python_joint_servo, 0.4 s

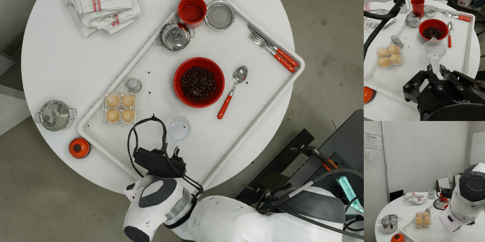R joints 28 38 3 -117 -60 130 -33, 510 178 111, 26 -58 -77, -91 -42 1, 24. Camera 511 130 1393, 3 -3 -100, -72 -69 0
arm.servo_j([0.493, 0.669, 0.059, -2.040, -1.050, 2.265, -0.580])
arm.gripper.move(0.024)

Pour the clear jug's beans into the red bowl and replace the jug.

arm.servo_j([0.538, 0.758, 0.031, -1.973, -1.102, 2.226, -0.523])
arm.gripper.move(0.000)
